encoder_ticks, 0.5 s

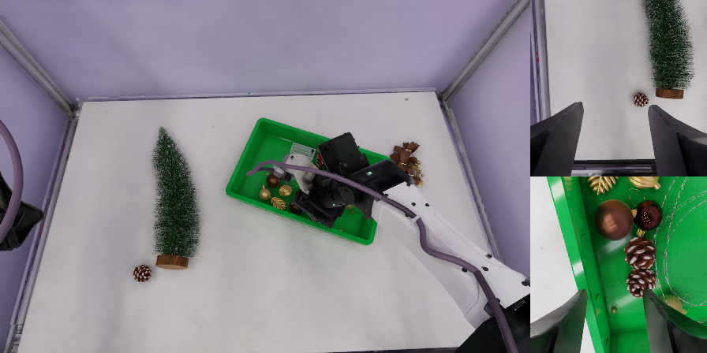R joints 22 107 86 -47 -12 -35, 373 -130 93, 23 34 -91, 86 -50 3, 48. L joints 13 80 111 -77 10 10, 296 349 358, 71 -1 -71, -3 -100 -1, 59. Camera 153 3 758, 41 -2 -91, -4 -100 0
2302,3266,3024,1509,1910,1645,48,2192,2954,3314,1171,2161,2165,59

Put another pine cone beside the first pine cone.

2285,3275,3034,1509,1873,1623,49,2192,2954,3314,1171,2161,2165,58
